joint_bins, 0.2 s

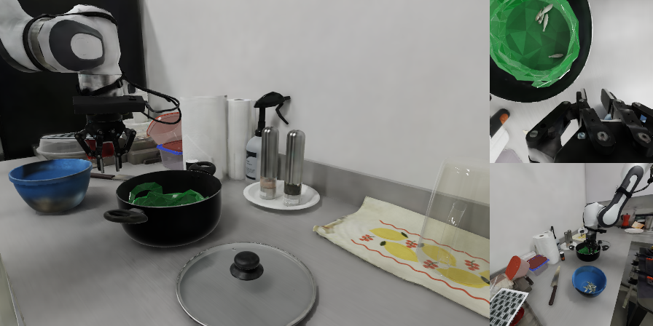R joints -15 19 27 -134 -17 150 -48, 499 122 144, -1 1 -100, -96 29 1, 30. Camera 239 -596 368, 68 68 -29, 71 -70 2

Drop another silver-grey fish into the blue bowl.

121 131 125 133 129 126 117 87
